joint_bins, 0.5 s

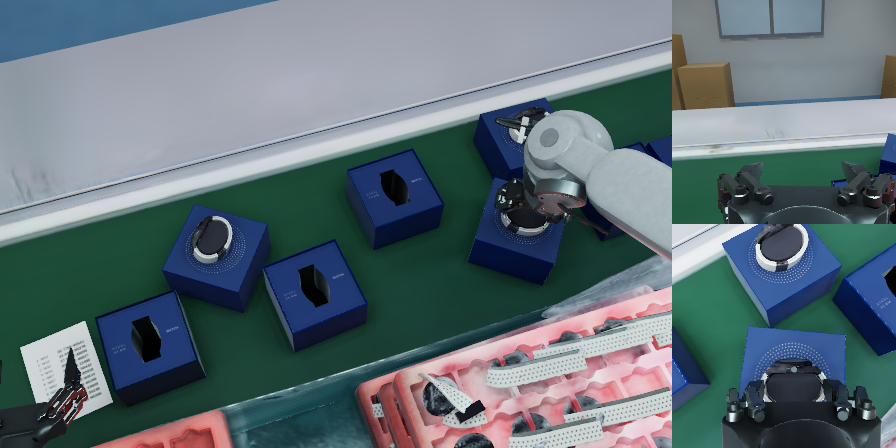R joints 28 24 -81 77 145 -30 50, 560 -513 95, 28 -18 -94, -54 -84 0, 65. L joints 75 -77 -32 -117 -9 29 4, 528 214 165, 95 -13 -28, -14 -99 1, 89. Camera 99 -49 1036, 49 -16 -86, -32 -95 0

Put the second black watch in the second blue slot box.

170 124 75 127 75 86 51 144 128 128 128 128 128 128 128 255
